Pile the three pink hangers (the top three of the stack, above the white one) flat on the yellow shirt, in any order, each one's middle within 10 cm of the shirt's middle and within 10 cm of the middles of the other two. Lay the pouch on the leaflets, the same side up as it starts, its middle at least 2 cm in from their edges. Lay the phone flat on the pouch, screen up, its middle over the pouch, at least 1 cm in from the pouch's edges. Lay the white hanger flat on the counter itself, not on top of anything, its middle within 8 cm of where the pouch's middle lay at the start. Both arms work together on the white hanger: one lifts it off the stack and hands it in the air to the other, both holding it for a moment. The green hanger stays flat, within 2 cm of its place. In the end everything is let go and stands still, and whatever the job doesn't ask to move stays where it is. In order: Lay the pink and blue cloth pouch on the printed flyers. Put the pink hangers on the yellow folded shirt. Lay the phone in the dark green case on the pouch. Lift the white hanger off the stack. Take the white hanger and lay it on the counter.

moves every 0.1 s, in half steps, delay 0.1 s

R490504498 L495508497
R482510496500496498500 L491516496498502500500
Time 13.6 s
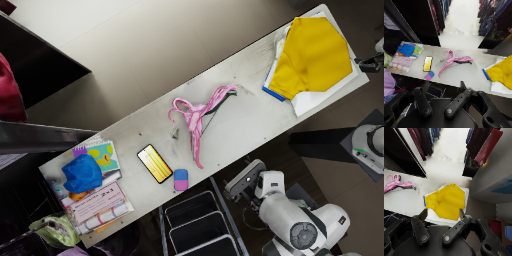C588 R638774326469589534572499570090e728727205 L531771227467588534575502566090e643728125

R456524488501490496500 L476540488496506499500
R430536482501484494500 L461560483494510499500
R396556472500474492500 L438590474488520497500
R370570466498466489500 L424612466482526496500
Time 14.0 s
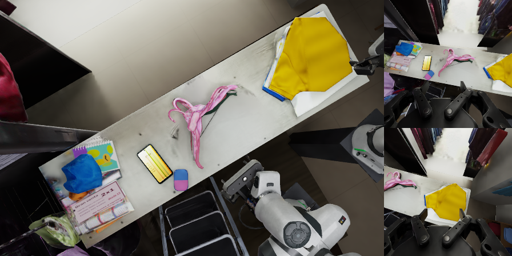C588 R633778324469589533568497573090e727725208 L529776225469589534577502564090e641726126

R351580462497456485500 L412632462477534493500
R341586460496448481500 L405642460473538492500
R337588461495440478500 L402646461470542489500
R334586464495436476500 L401648465468546489500
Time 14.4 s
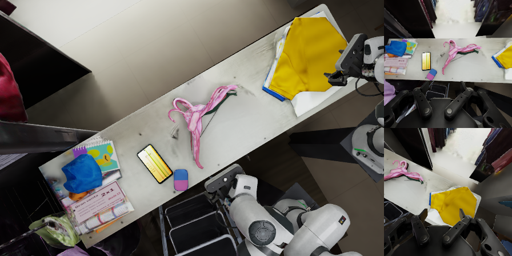C588 R614790317470591527551491586090e723715221 L518795219478593530586504551090e629717131

R331582468494432474500 L398644469466548488500
R329582469494430474500 L394640470465550490500
R327582469494428474500 L391642467465548492500
R325584468496426474500 L387642464465548492500
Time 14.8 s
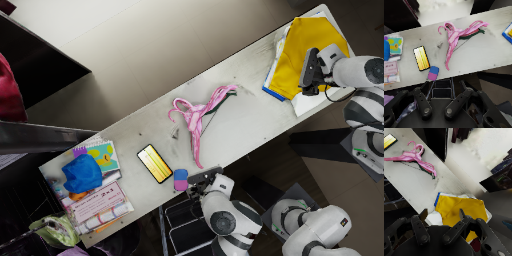C588 R592803311475595516518488598090e705703240 L507817213490597520596503529090e607705145

R325586466496426474500 L391640465467542492500
R324586464496426474500 L395636468471538493500
R326586464496428474500 L404620472477530495500
R328586465496430472500 L414604474480524498500
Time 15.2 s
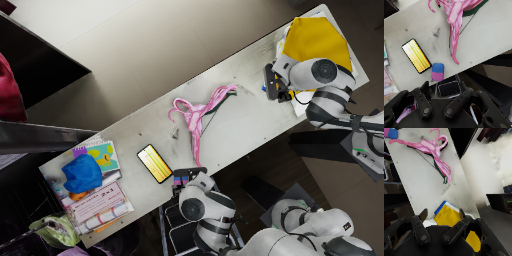C588 R569816304483598507480489597090e679701255 L494838207499600508600501508090e585702169

R331584468498434475500 L433574481484516498500
R331584470498436475500 L449548488490512500500
R334582471499442477500 L467522499498508502500
R338580473499446479500 L479504503
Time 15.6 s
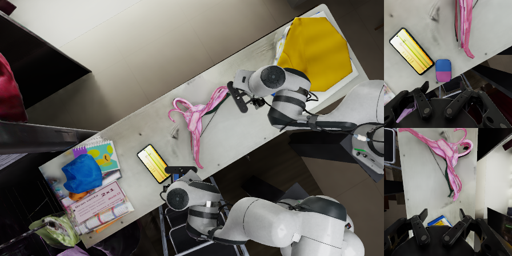C588 R549827298493600502452494587090e656708264 L487850203501600499600499500090e574707189

R355570477500456484500 L487494503
R373560483499466487500 L491490504506500501500
R406540491500476490500 L493490505
R431522497501482494500 L496492507
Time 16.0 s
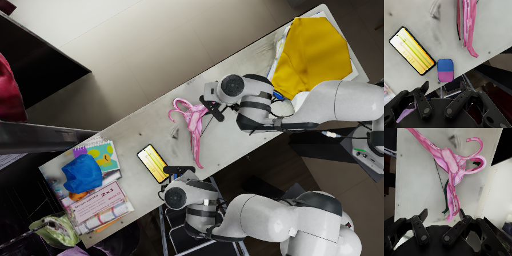C588 R527841293502600500432501573090e634724269 L484852203500600498600500498090e572708191

R458504503501488496500 L499494506
R476494505501492496500 L503496507
R488488506500494498500 L503496505
R495488503502494498500 L503496503
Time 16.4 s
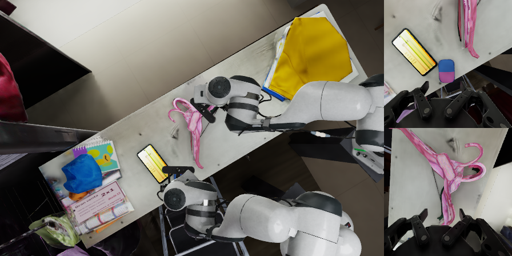C588 R521844292503600500429502571090e628731270 L483851204500600499600500498090e572708191

R497490503502494498500 L504496501
R498492502502494498500 L504498499
R498492500 L504500499
R498494500 L505502497
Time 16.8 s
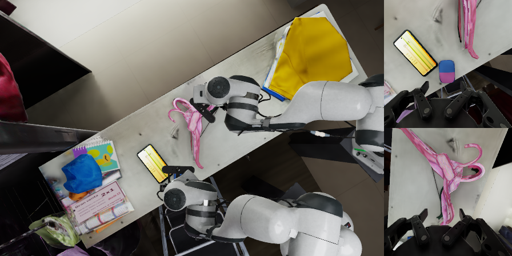C588 R521843293503600501428502570090e628731270 L483851204500600500600500498090e572708191

L507502497
L507502497
L504502499
hold
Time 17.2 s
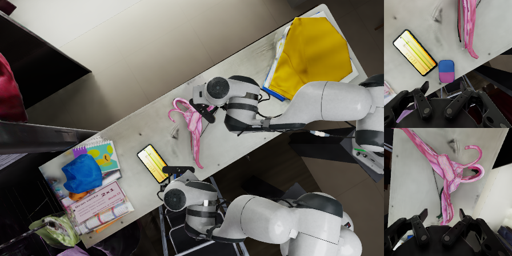C588 R520842292504600502427502569090e628731270 L483851204500600500600500498090e572708191

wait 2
R496508501 L500506502
R490516500498498500500 L500516502
R484538500498496500490 L499538504500494500492
R479558501498492500490 L495560503500492502492
R481566502498494500491 L490572498498492502492
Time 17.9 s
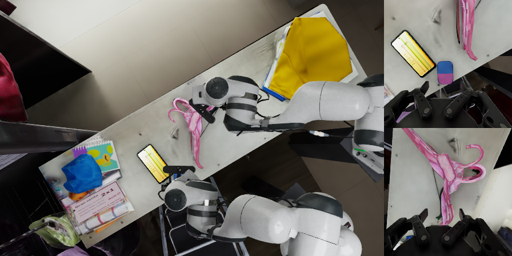C588 R520843292504600501427502568089e627732270 L485851205501600501600499499090e572708191

R481568502 L488578491493496503500
R483554502 L484572488491498502500
R483540502 L482560490491500502500
R487526501 L481548492493500503500
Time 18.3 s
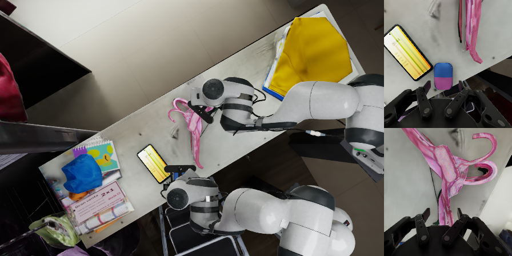C588 R519854292506600500425504566080e623738272 L486860205501600502600499502082e568711195

R489518502 L481538494
R494510501 L483530494
R496506499 L485524493
R496504499 L485520494
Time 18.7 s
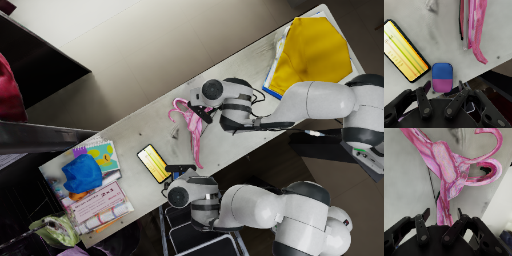C588 R519857292506600500425504566080e622739272 L486864205501600501600499502082e566713197

R498504500 L485518494
R498504500 L485518494
R498504500 L485518494
R498504500 L485518494
R498504500 L487516495
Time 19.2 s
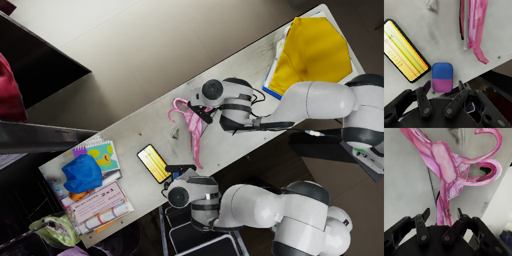C588 R519857292506600500425504566080e622739272 L486864205500600501600500502082e566713198

L489514495
L492508498
L494502501
R504498501
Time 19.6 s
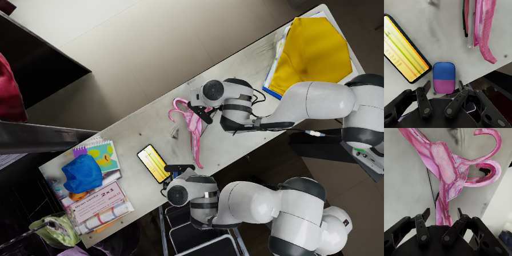C588 R518858292504600501425503566080e622739272 L485866204500600499600500502082e564715200

R502496500 L502494502
R502494502 L504494501
R502494500 L506496499
R502494500 L506496499
R502494500 L506496501
R502494500 L506496501
R502496498 L506496501
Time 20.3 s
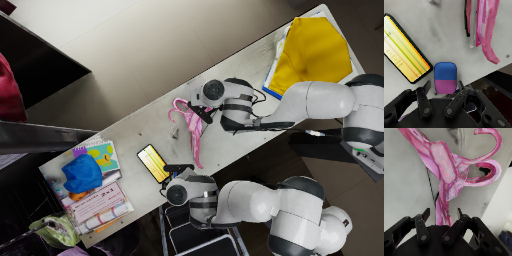C588 R518858292504600501425503566080e622739272 L484866204499600499600501502082e564716200

R504498499 L506496501
R504500499 L506496501
L506496501
L506496501
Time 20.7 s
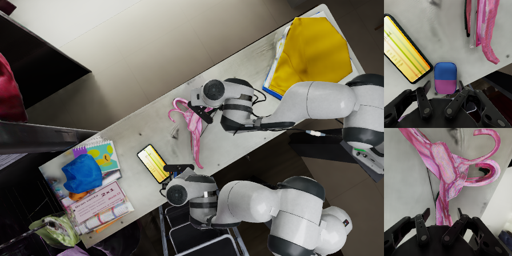C588 R518857292504600501425503566080e622739272 L484866204499600499600501502082e564715200

L506496501
L504498499
hold
hold
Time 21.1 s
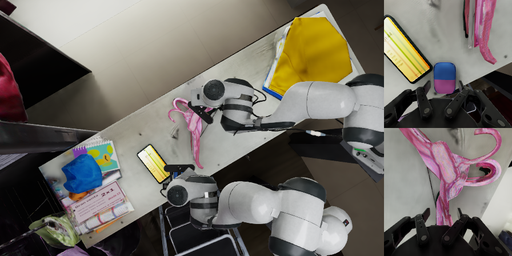C588 R519857292504600501425503566080e622739272 L484866204499600500600501502082e564715200

hold
hold
hold
R500500500500500500460 L498500500500500500460
R500500500500500500460 L498500500500500500460
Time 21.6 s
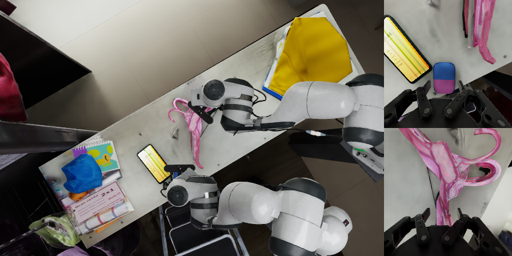C588 R519857292504600501425503566079e622739272 L485866204500600500600500502082e565715200

R500500500500500500460 L498500500500500500460
R500500500500500500460 L498500500500500500460
R500500500500500500460 L498502500500500500460
R500500500500500500464 L500502500500500500460
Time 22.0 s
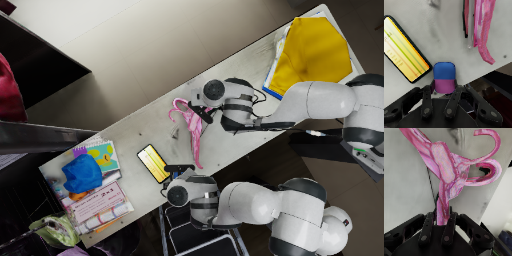C588 R519857292504600501425503566035e622739272 L485866204500600500600500503056e565715199

R500500500500500500468 L500502500500500500460
R500500500500500500468
R500500500500500500468
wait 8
L500490500
L500480500
R500490500 L494452499
R500480500 L490424498
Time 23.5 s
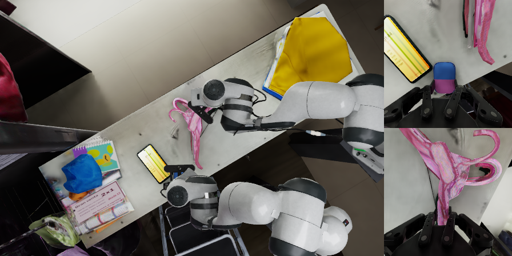C588 R519857292504600501425503566033e623739272 L485865204500600500600500503056e565714199

R502448500 L462406485
R504420501 L438396476498496500490
R529398509 L397414456498488500490
R554388516 L366436441496482499490
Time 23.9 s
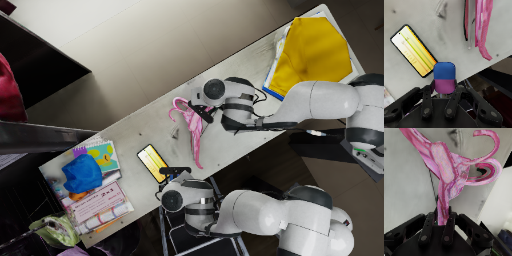C588 R519853293504600501425503566033e623737272 L481856204500600502600500501056e568711195

R600406531500504502490 L340464427492476500490
R638426542498506502490 L325488421490474500490
R665456548495510503490 L318510426490472498490
R676476548494514507490 L316524434490470498490
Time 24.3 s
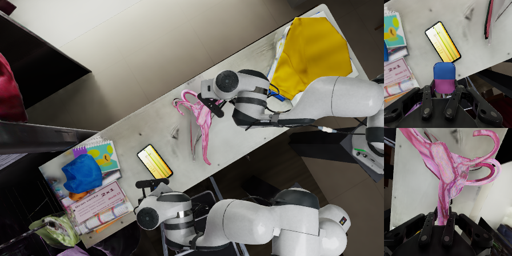C588 R531838299505600503427502568033e635724271 L459845193499600504599500513056e560715193

R678488547493520511490 L315532439490472498490
R675494544495524511490 L317534440490472498490
R672492545495526513490 L331540447492478498490
R668488546495528513490 L347546453492482498490
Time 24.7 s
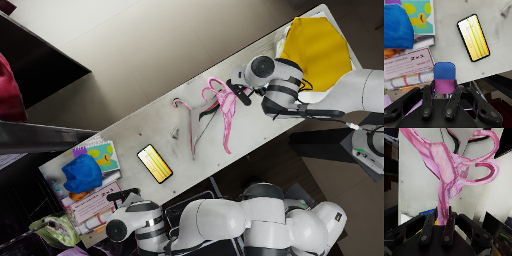C588 R558837308504600501435502576033e652712270 L435847183499600503597500526056e544729194

R663486549496528516490 L378556466494488499490
R659482550496530516490 L405564476495492497490
R656482552496530518490 L437562490494494499490
R656482554498532518490 L460554497494494499490
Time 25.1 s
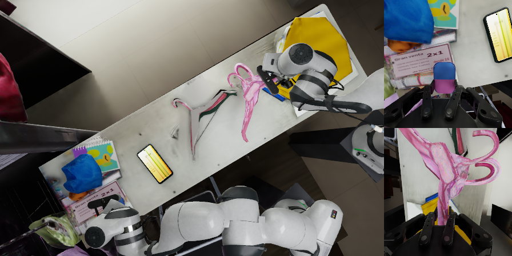C588 R581838316502600500445501583033e665705266 L420852177499600503596500530056e532742190

R654480555498530518490 L475544502494494499490
R651480557500530516490 L485536505494494499490
R649478557500526516490 L487530503494494499490
R647478558500524516490 L489528502494494499490
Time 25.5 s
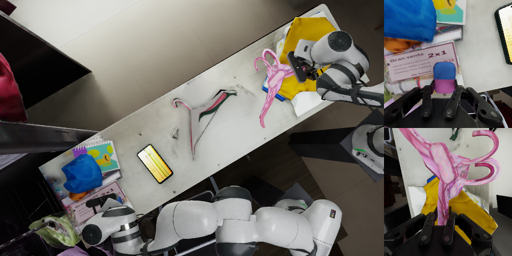C588 R611838325498600498460501592033e680701260 L417860177500600502596499530056e528750189

R644486560500520516490 L488522499496494501490
R642492561501518515490 L488518497496494501490
R624508557501512513490 L488512497496494501490
R606524555504506511490 L488510497496494501490
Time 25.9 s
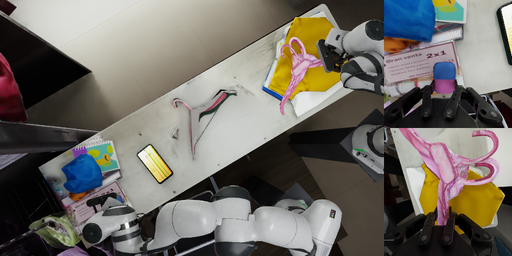C588 R633839332495600498469501595033e689700256 L417862177501600502595499530056e527751189

R572538545504502509490 L488510499496494501490
R545550537505502507490 L488510499496494501490
R516550530 L490510500496496501490
R500546529 L492510498
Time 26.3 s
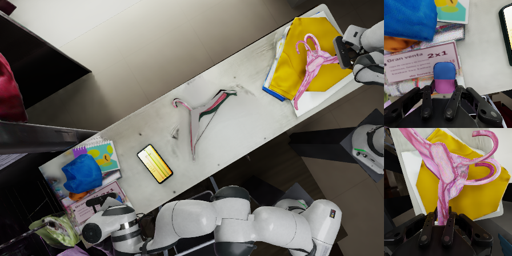C588 R648844336492600498472500596033e692700257 L416862177500600502595499531056e527752189

R491540529 L495506497
R489534530 L497502495
R487528530 L499496494
R487522530 L500494492
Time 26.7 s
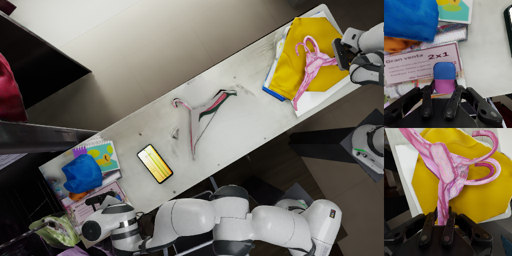C588 R650851336492600498472500596033e687701263 L415864177500600501595499532056e527754189

R487514530 L501494494
R489506530 L503496497
R489500532 L504498499
R489496532 L504498499
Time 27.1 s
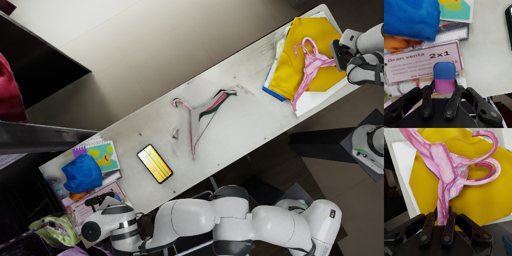C588 R650854336492600497472500596033e685701266 L415863177500600501595500532056e526754189

R487496532 L504498499
R487496532 L504498499
R489496528 L504498499
R493500521 L504498499
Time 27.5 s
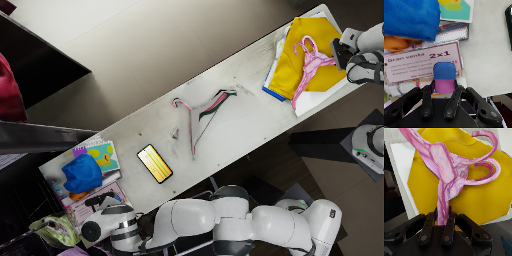C588 R649853337490600498472499596033e685701266 L415863177500600501595500532056e526754189

R497502512 L504498499
R499502504 L504498499
L504498501
L504498501
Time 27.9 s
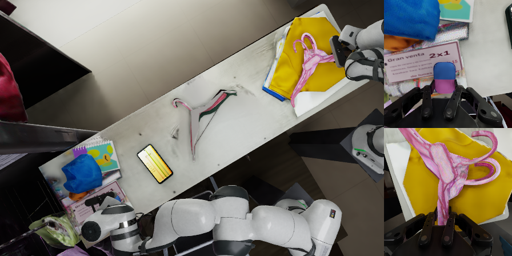C588 R648854340490600499472498596033e683702268 L415863176500600500595500532056e526754189

L504498501
L504498501
L504498501
L504500501
L504500501
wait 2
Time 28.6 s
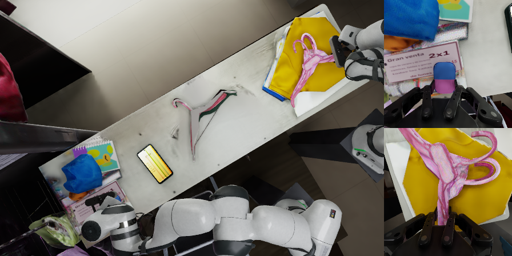C588 R648854340490600499472498596033e683702268 L415863176500600500595500532056e527753189

hold
hold
hold
hold
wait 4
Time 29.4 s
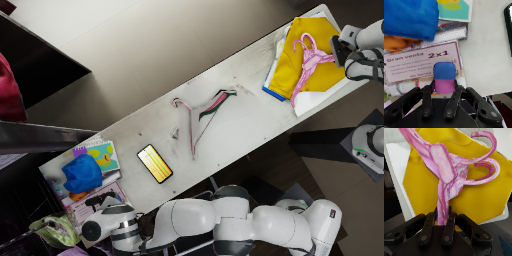C588 R648853340490600499472498596033e683702268 L415863177500600500595500532056e527753189

R501500496
hold
hold
hold
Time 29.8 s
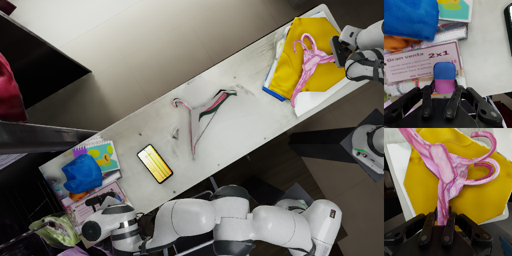C588 R648853340490599499472498596033e684702267 L415863177500600500595500532056e527753189

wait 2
R502500500500500500521 L500500500500500500522
R502500500500500500521 L500500500500500500522
R502500500500500500521 L500500500500500500522
R502500500500500500513 L500500500500500500517
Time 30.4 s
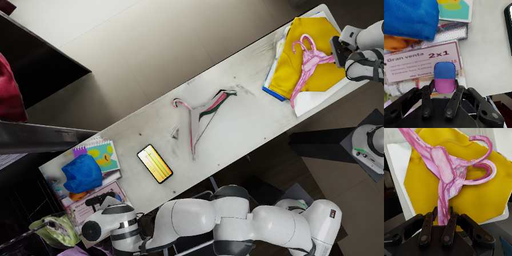C588 R648853340490599499472498596046e684702267 L415863176500600500595500532067e527753190

hold
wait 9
R500492500 L500490500
R500480500 L500478500
R498450500 L505450505
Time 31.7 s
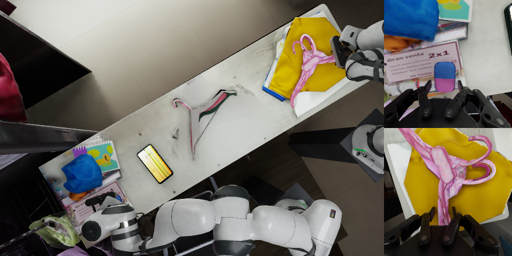C588 R648853340490599499473498596054e684702266 L415863176500600500595500532078e527753190

R494420499 L510426510
R469398491 L538420539500492498500
R442386483500502500500 L565422566501486496500
R399404467502498498500 L598446600499478496506
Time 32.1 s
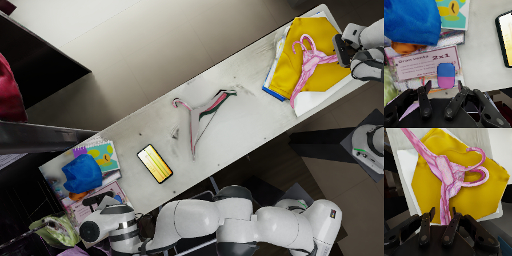C588 R647844339489599498471499596054e689701260 L415854179498600500595502532078e530747191

R369428456503494495500 L622470622499472496506
R344460448502490492500 L634490633498468498511
R332486443500488490500 L636502632500464498506
R326500446500486490500 L634506625500464500506
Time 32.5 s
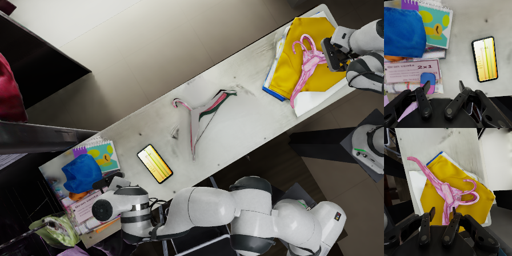C588 R629832331489599500466497594054e693700252 L430849199500600500590500544086e540735199

R325510450499484487500 L625504617500464500500
R320516453499482487493 L605498596500470502500
R318520454499482487493 L589494580500476502500
R313522455499482487492 L560492551500484502500
